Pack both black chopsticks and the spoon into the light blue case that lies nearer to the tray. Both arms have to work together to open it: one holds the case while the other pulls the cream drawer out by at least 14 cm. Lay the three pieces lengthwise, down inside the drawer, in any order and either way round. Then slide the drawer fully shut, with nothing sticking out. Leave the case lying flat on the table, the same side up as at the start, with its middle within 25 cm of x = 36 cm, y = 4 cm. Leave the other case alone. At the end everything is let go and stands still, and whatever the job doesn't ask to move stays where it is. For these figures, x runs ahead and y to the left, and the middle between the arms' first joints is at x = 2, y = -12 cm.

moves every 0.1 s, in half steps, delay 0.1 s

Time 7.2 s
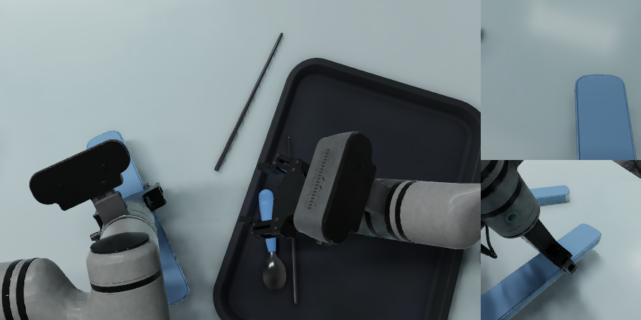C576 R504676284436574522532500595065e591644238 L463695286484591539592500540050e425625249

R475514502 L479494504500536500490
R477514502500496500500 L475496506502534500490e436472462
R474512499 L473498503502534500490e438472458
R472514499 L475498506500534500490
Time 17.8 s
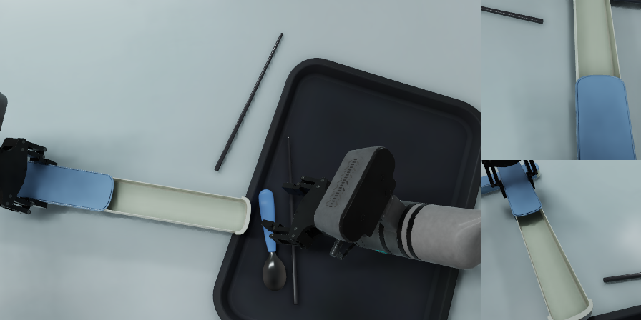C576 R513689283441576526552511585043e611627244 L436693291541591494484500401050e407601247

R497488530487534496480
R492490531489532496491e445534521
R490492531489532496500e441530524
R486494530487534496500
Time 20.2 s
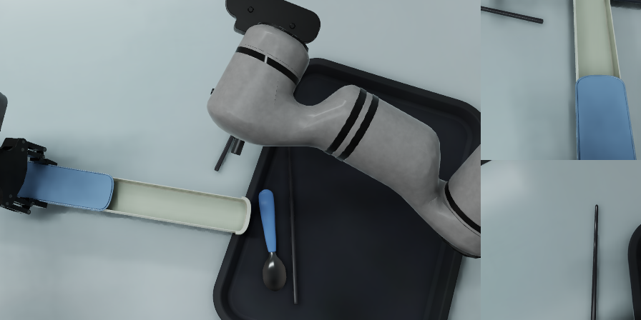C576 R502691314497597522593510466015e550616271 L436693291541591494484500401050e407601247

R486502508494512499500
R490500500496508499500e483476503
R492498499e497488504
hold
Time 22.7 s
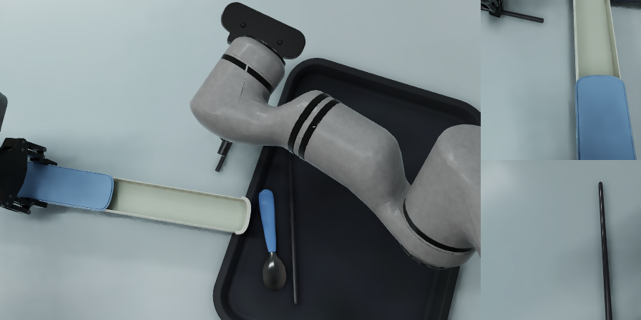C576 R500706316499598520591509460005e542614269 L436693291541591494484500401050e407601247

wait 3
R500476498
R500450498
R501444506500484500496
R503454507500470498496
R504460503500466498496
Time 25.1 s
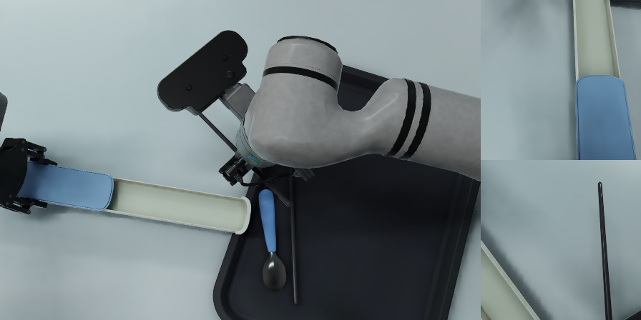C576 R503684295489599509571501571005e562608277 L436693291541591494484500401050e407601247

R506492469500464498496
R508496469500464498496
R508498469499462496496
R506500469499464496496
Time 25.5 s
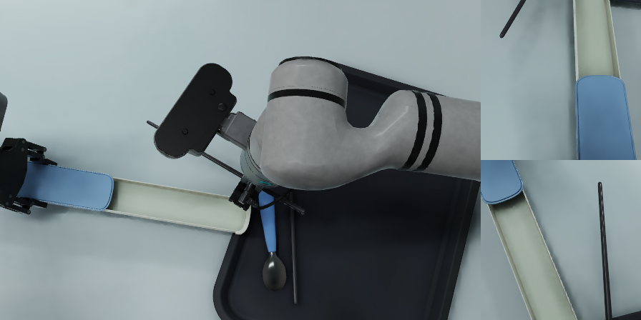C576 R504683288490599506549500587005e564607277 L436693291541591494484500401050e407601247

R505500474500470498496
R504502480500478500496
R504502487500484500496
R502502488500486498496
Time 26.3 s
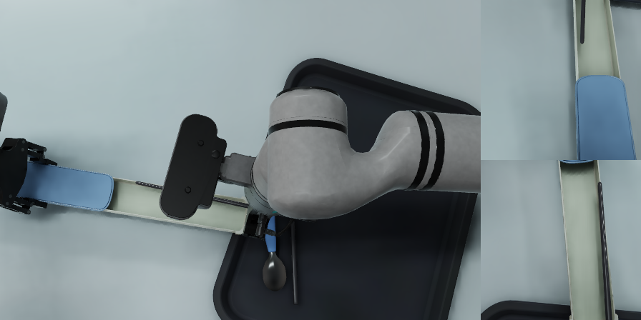C576 R505684280491600503521499598005e565609277 L436693291541591494484500401050e407601247

R501502494
hold
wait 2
R496512501
R491524503500498502496
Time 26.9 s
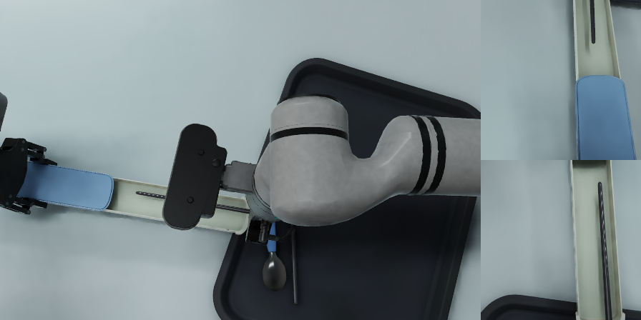C576 R505685279491600503518499598005e565609277 L436693291541591494484500401050e407601247

R487524502
R486518501
R473510503
R460504505
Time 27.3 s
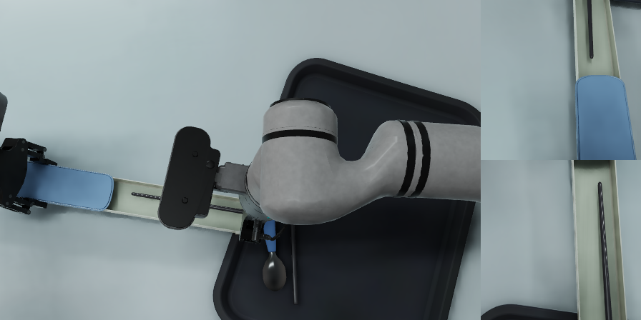C576 R503689280490599502518499598005e563611276 L436693291541591494484500401050e407601247

R446502507
R438502507
R440502506
R447502503
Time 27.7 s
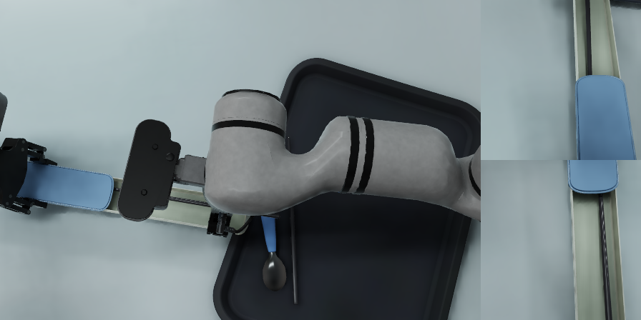C576 R492690282490599503518499598005e553610275 L436693291541591494484500401050e407601247

R467500500
R476500498
R475500502
R476500500
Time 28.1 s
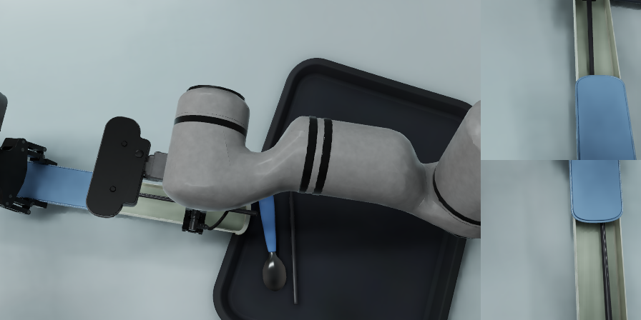C576 R486690283490599503517499598005e546608273 L436693291541591494484500401050e407601247

R480500498e480482498
R486502500e486482500
R489502504
R495506505
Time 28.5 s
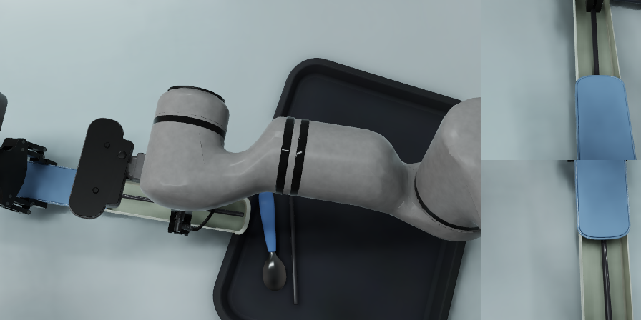C576 R482691283490599502517500599005e542606272 L436693291541591494484500401050e407601247

R494508501
R494510501
R494510501
R497508506500494500496e492488501
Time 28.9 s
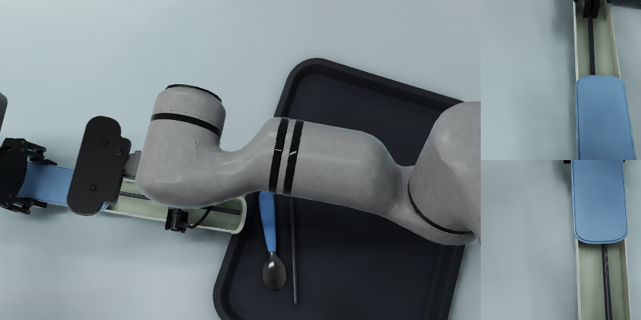C576 R481692284490599502517500598005e541606271 L436693291541591493484500401050e407601247

R498506510500490500496e494484501
R500500512
R499498508
R499498504
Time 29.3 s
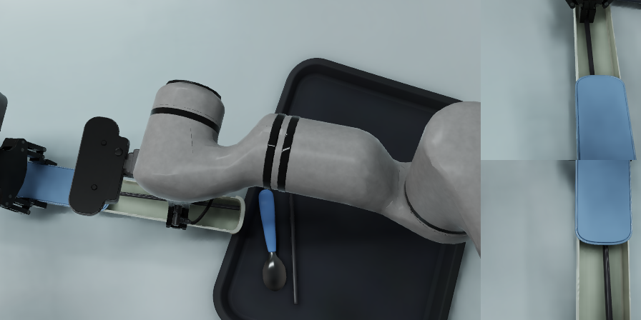C576 R481694285490599502513500599005e540605271 L436693291541591493484500401050e407601247

R500498502500500500514
R500498500500500500506
hold
hold
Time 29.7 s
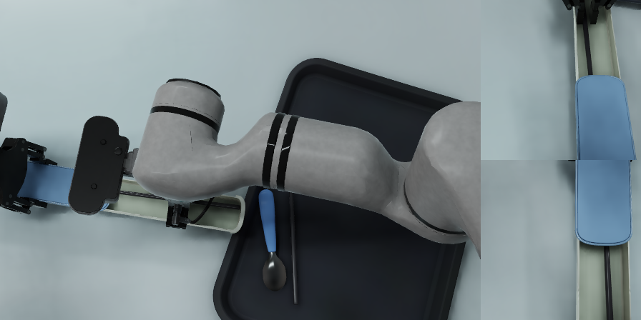C576 R481694285490599502513500599012e540605271 L436693291541591494484500401050e407601247

hold
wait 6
R499478496
R498454489500502500500
R506452489500518500500
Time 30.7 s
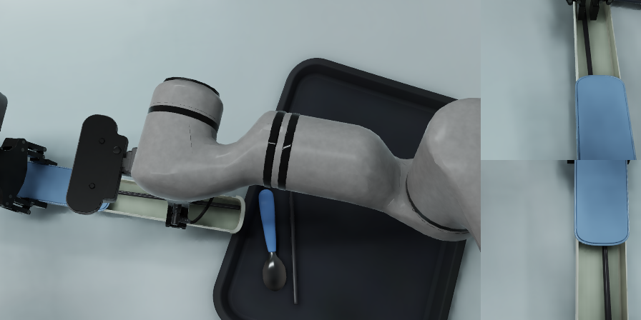C576 R481691284490599502513500599011e540603272 L436693291541591493484500401050e407601247

R516464489500532500500
R528482489500536500500
R538494491500536500500
R544500492500536500500
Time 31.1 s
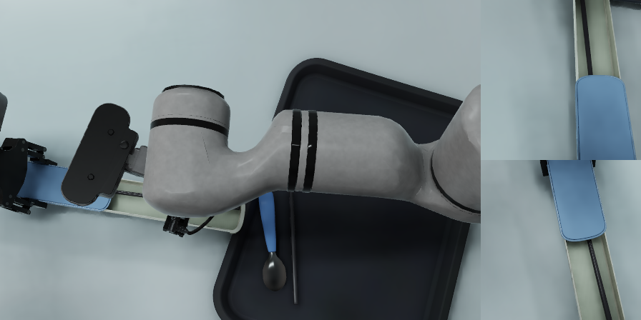C576 R484684282490599504536500593011e545601275 L436693291541591493484500401050e407601247

R542502491500536500500
R542504491500536500500
R543506489500536500500
R543506489498536500500
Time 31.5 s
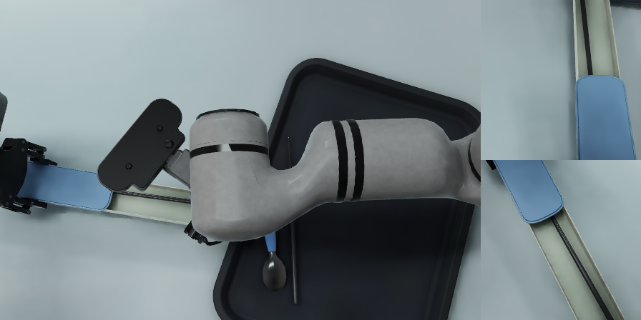C576 R493684279492599507561500579011e552602277 L436693291541591493484500401050e407601247

R543504489498536500500
R545504490500536498500
R543504489500536498500
R541504489498534500500
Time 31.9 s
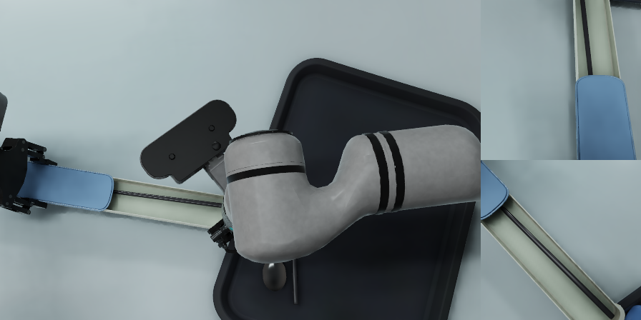C576 R502685277494599508581500559011e558604278 L436693291541591493484500401050e407601247

R543506489498536500500
R543510489500538500500
R541512487500536500500
R535514488498532500500
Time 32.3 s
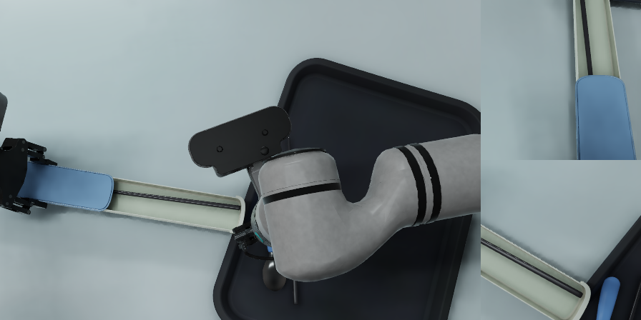C576 R510686275496600509594500534011e564607277 L436693291541591493484500401050e407601247

R528514489498526500500
R524512490500522500500
R513508494500512500500
R511506496500508500500
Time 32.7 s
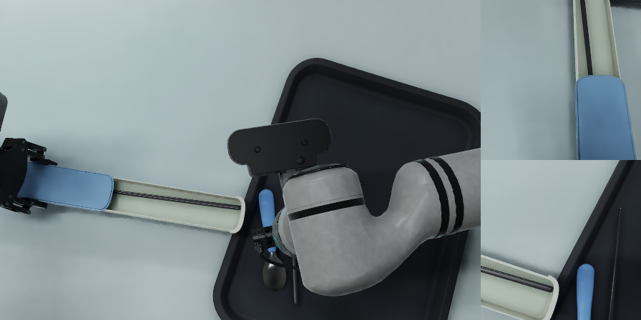C576 R515689273498600509599500517011e568610277 L436693291541591493484500401050e407601247

R511508496500512500500
R513508494498512500500
R513508494498512500500
R513508494500512500500
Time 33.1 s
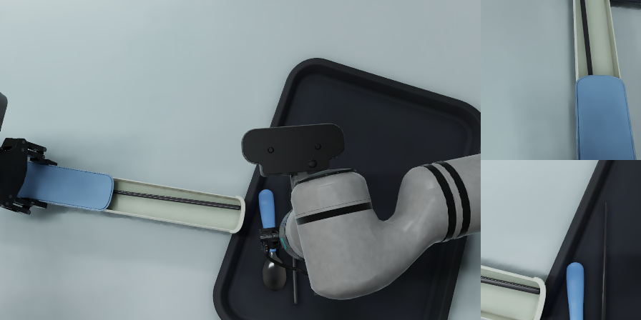C576 R518690272499600509600501508011e569612276 L436693291541591493484500401050e407601247

R511506494500510500500
R507504495
hold
hold
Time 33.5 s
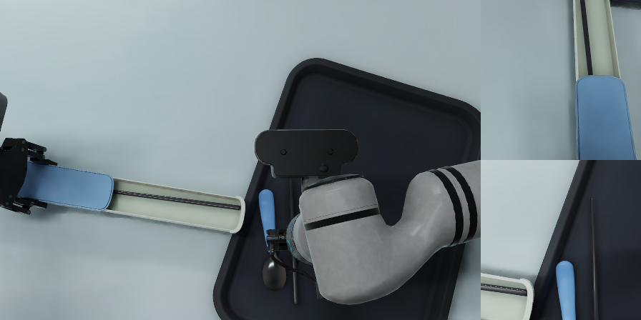C576 R519691271499600509600501503011e571613275 L436693291541591493484500401050e407601247

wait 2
R499524508500502500505
R498544514500502500505
R494546509
R493536505
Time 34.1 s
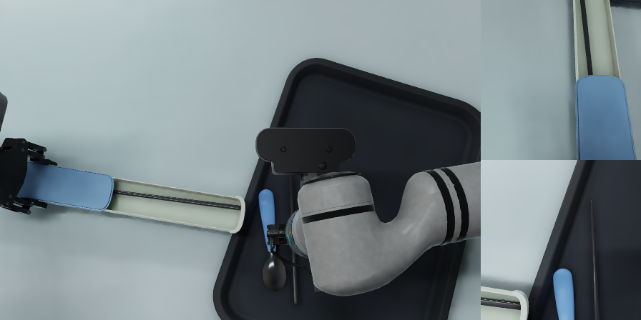C576 R520696274500600510600500501015e571615275 L436693291541591493484500401050e407601247

R495528503
R498524502
R496520497
R497516495
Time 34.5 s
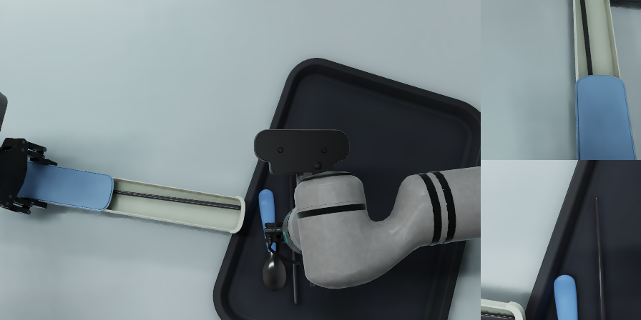C576 R519702275500600510600500501015e572618273 L436693291541591493484500401050e407601247

R496516497
R498516498
R496512497
R496508497
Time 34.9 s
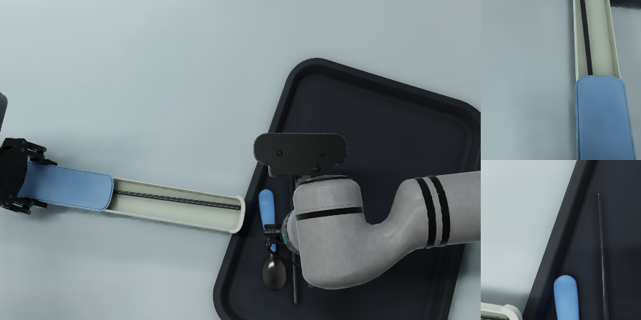C576 R519705275500600510600500501015e572619272 L436693291541591493484500401050e407601247

R498508498
R499506496498500500486
R498506498498500500486
R499504496500498500493
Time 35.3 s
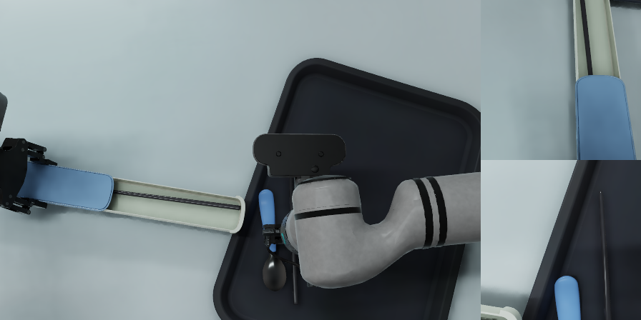C576 R519706275500600509600500501007e571620272 L436693291541591493484500401050e407601247

R499502496
R499502496
R499502496
R499502496
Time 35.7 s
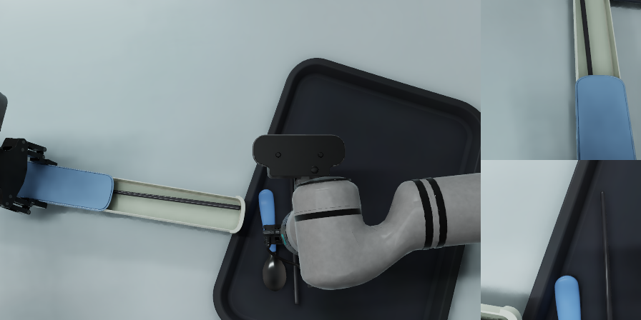C576 R519706275499600510600500502005e571619272 L436693291541591493484500401050e407601247

R499502496
R499502496
R499502496
R499502496
R499502496
R499502496
R499502496
R499502496
R499502496
R499502496
R499476496
R499450496
R499432504500492500496 L508500503
R503428507500484498496 L517500509
R503450507502488498496 L517500507
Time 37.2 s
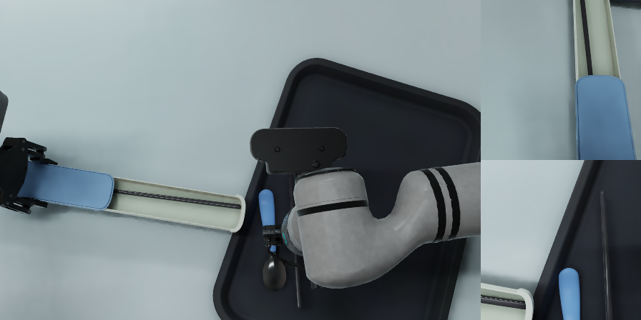C576 R519696274499600508600500506005e571615274 L436693291541591494484500401050e407601247

R503462505500480498496 L525500510498498500490
R502460502498466498496 L534500516
R504458511500462500496 L543500520
R509460516500462500496e515476507 L541502520500498500490
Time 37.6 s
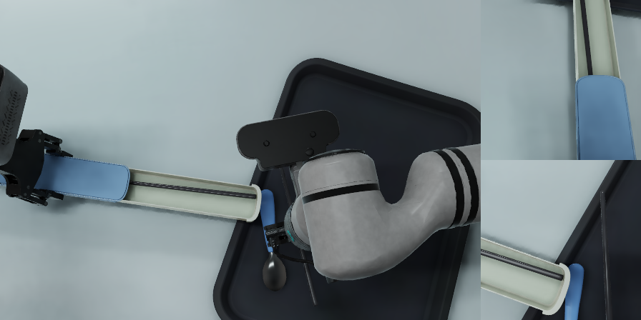C576 R519687274499600507597499525005e571609277 L442693294542591493485500401050e410601250

R517470528500464498496 L541502520
R525482533500464498496 L541500520
R528490537500466498496 L541500520500498498490
R528496537498466498496 L541500520
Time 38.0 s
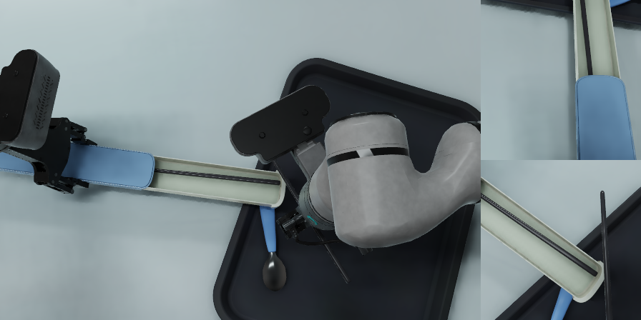C576 R522682279498600506585499552005e576605278 L450693298542591494487500401050e414601253

R526498537498464498496 L541500520500498500490
R526498537500464500496 L541500520
R528498537500466500496 L541500520502498500490
R528498537498466498496 L541500520
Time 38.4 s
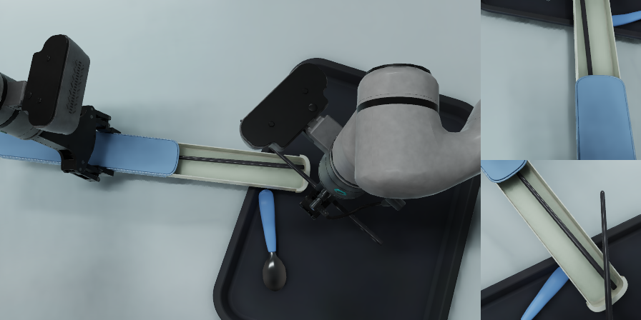C576 R527682286498600504567499575005e581602278 L458693302542591495489500401050e418602257

R526498537498466498496 L541500520500498500490
R526498537500466500496 L541500520
R526500537500464500496 L541502520
R528502537498464498496 L543502520500498500490
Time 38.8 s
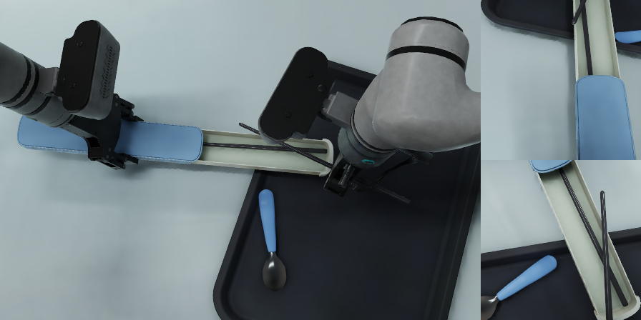C576 R533682293498600502543499590005e585600277 L466693306542591496490500400050e423602260

R525504533498468498496 L542500516
R519504528500474498496 L534500514
R514504523500478500496 L527500511500498500490
R513504519500484500496e502508498 L516500503
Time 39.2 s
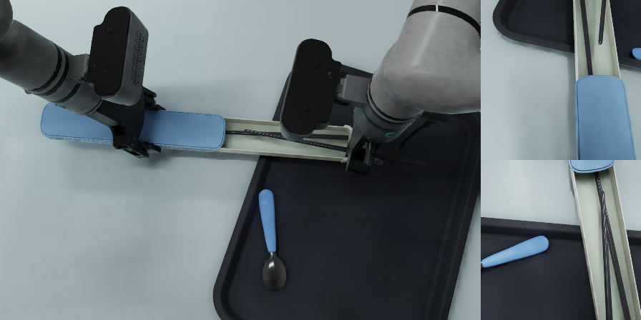C576 R537684299499600501520500598005e586599277 L473693310542591497492500400050e429603263

R513504517500488498496 L506500501
R510506510500490498496
R506504509500490500496
R506502511500490500496
